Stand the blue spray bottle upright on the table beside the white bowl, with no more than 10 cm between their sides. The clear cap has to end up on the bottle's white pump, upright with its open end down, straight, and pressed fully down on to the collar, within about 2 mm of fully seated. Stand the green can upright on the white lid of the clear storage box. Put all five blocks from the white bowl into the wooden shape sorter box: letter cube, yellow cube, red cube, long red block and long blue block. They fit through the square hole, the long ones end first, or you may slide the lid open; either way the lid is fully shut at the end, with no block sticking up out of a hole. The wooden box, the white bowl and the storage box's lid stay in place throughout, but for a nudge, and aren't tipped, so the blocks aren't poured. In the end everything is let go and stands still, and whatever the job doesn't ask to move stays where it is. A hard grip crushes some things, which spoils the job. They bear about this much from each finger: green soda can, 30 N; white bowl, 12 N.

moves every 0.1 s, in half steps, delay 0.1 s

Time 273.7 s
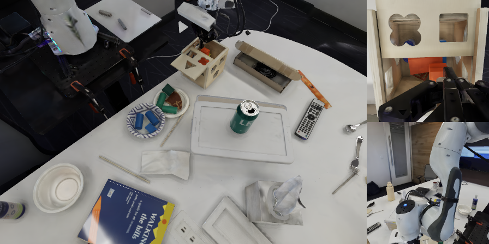C563 R521651415495600494425500567000e461492394

R517510531510492492500
R511508523508492494500
R509508516506494494500
R508508508506494496500
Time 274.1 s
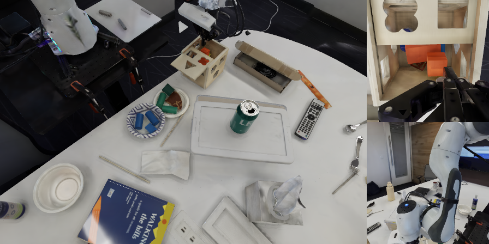C563 R523651419497600498425500566000e462493393

R508510506506494496500
R506510506506494496500
R506510506504494496500
R504510504504494496500
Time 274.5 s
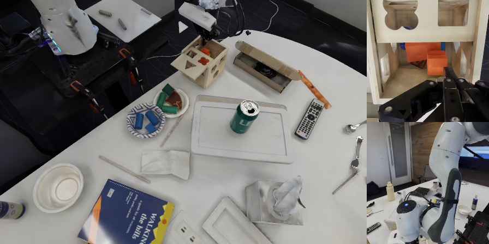C563 R523651419498600498424499566000e462493393

R504508502
R502504498
R502502496
R502498496
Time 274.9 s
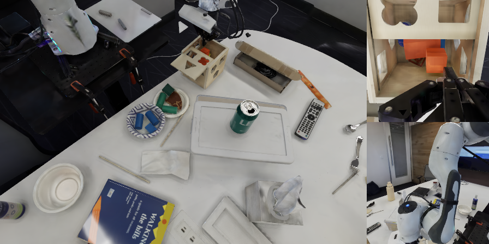C563 R524652420499600500423499564000e463494392

R502498496
hold
hold
hold
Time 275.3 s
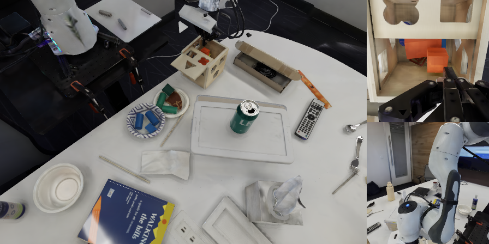C563 R524652420499600500423499564000e463494392

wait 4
R486474493
R475448485
R454444460483502513500
R429446436469502528500
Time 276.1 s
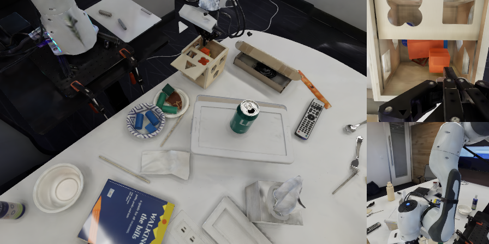C563 R524650418500600499423500564000e462493392

R414456424456502538500
R412466426454502542500
R435482445462502534500
R460496460471502525500
